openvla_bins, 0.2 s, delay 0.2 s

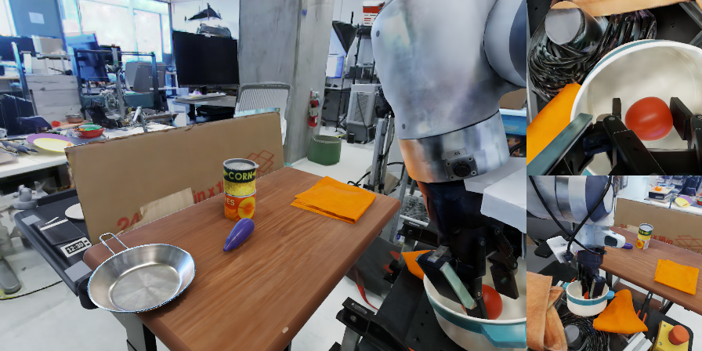R 261 143 333, 37 91 20, -87 42 -27, 49. Camera 303, 5 -93 -36

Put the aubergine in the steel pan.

128 128 128 128 128 128 139
